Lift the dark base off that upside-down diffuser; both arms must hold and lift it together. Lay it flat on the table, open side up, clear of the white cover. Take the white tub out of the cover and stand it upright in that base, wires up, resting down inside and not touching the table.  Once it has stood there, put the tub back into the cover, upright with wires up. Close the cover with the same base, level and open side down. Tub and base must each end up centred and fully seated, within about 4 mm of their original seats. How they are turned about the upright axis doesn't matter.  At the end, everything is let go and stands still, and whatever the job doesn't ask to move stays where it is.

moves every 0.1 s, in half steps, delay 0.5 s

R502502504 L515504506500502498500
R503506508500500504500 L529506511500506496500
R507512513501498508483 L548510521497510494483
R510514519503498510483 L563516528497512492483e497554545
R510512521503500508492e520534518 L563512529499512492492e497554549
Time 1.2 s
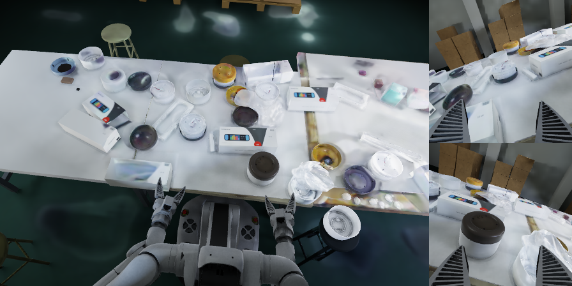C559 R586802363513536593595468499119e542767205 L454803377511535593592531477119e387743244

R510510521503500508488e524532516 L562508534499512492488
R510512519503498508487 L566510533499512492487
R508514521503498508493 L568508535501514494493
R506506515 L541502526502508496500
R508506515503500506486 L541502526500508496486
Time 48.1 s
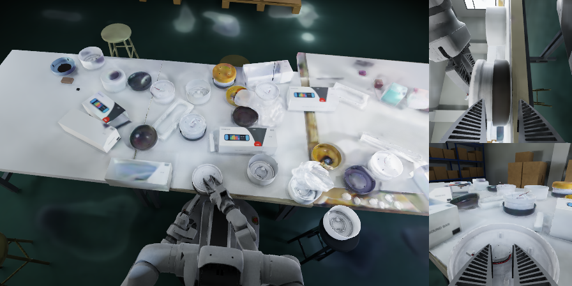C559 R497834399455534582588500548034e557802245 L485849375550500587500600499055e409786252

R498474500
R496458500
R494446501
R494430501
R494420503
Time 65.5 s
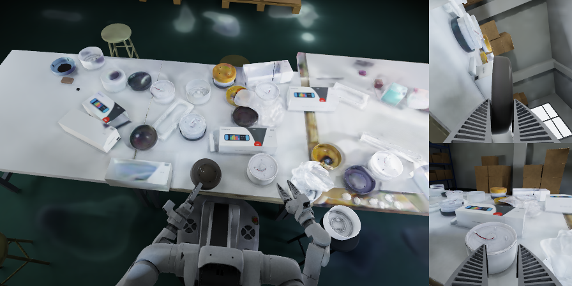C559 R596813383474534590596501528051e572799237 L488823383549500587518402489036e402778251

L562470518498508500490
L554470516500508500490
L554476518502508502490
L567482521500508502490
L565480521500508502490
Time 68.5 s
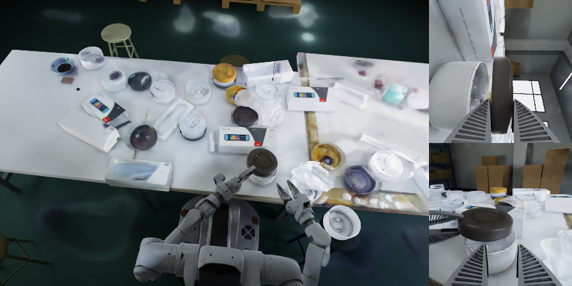C559 R596813383474534590596501528051e572799237 L561817404575509565506400506036e432803292

L510498499
L506498499
L504500500
L504500500
L504500500
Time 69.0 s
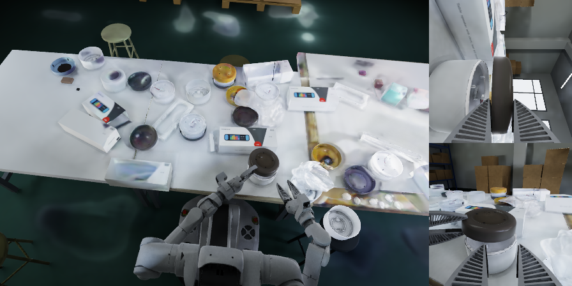C559 R596813383474534590596501528051e572799237 L563818405576509565507400506036e434804294

L504498500
hold
hold
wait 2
L500508498
L501514494
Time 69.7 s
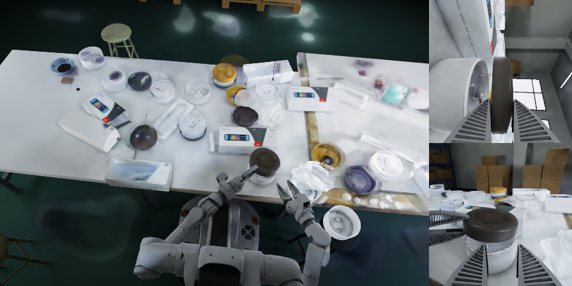C559 R596813383474534590596501528051e572799237 L564817405576509565506400506036e434804294

L500518496
L500518498
L498514498
L500510498
L498512500
L498512500
L498510500
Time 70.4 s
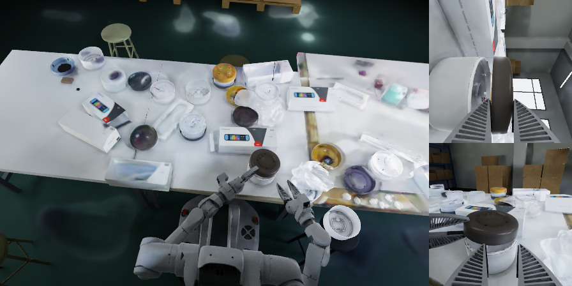C559 R596813383474534590596501528051e572799237 L564820404576509564506400506036e434804294

L500506500
L500504500
hold
hold
hold
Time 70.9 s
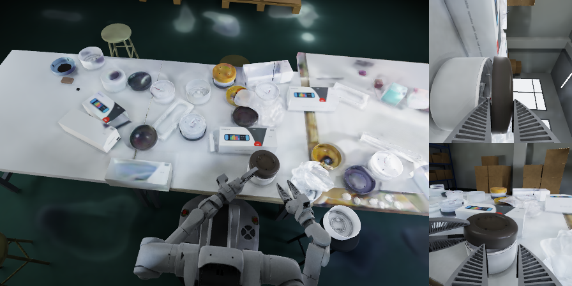C559 R596813383474534590596501528051e572799237 L564822404576509565506400506036e434804294

hold
L500500500500502500514
L500500500500502500505
L500500500500500500506
L498498500
L496500498
L493500495
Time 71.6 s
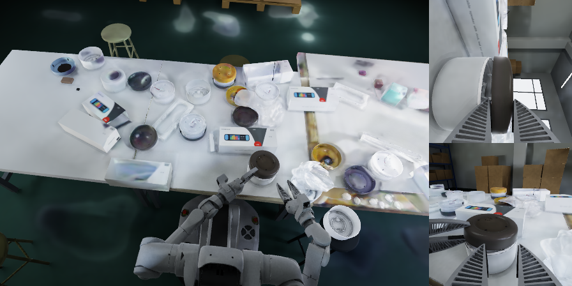C559 R596813383474534590596501528051e572799237 L564823404576509564507400506037e434804294

L489502491498500500506
L485502492500500500506
L483504490500500502508
L485502488500500500506
L478500480498500500505
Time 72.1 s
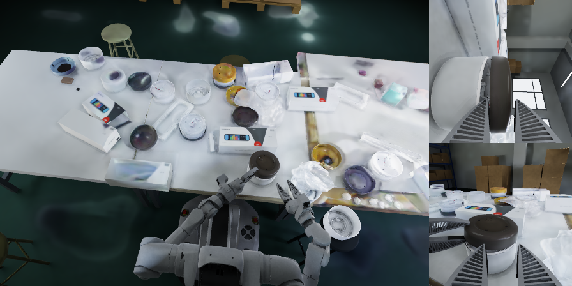C559 R596813383474534590596501528051e572799237 L564822404576509564506400506043e434804294

L469500475
L469500471
L473502473
L477500476
L482500482
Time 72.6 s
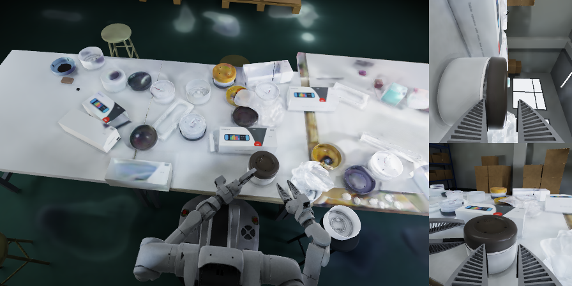C559 R596813383474534590596501528051e572799237 L560822401576509565506400506052e431803291

L486500485
L489500489
L489500489
L491498491
L491498491
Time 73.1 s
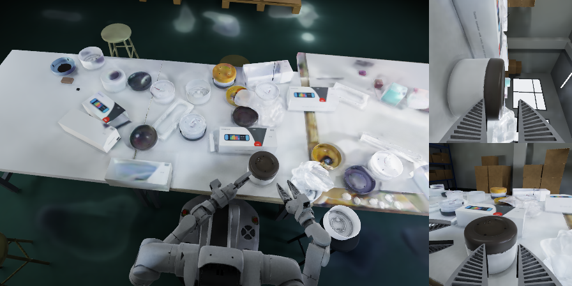C559 R596813383474534590596501528051e572799237 L554822396576509565507400507053e426802285

L491498491
L491500491
L495500494
hold
hold
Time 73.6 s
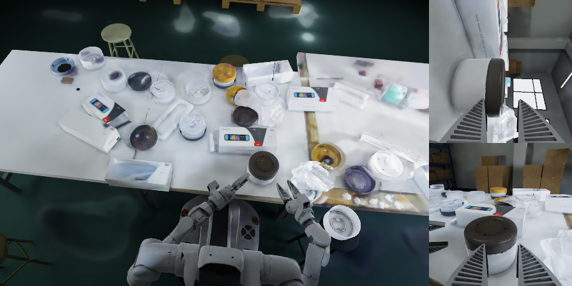C559 R596813383474534590596501528051e572799237 L552822394576509565507400507053e423801283

hold
hold
hold
hold
hold
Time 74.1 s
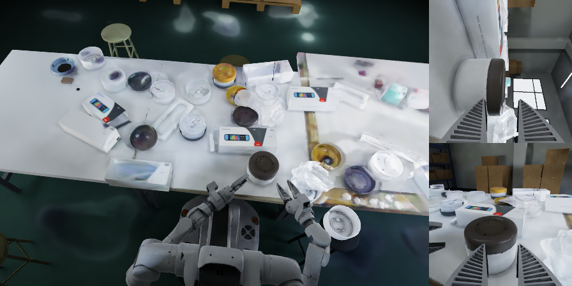C559 R596813383474534590596501528051e572799237 L551822393576510565507400507053e422800282

hold
hold
hold
hold
hold
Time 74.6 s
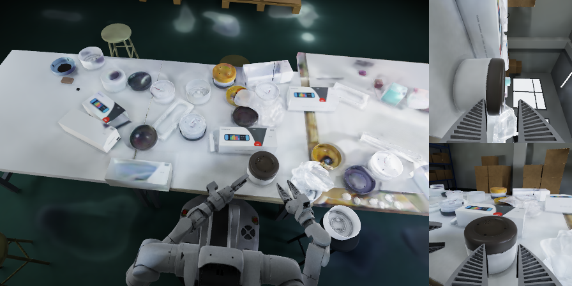C559 R596813383474534590596501528051e572799237 L551822393576509564507400507053e422800282

hold
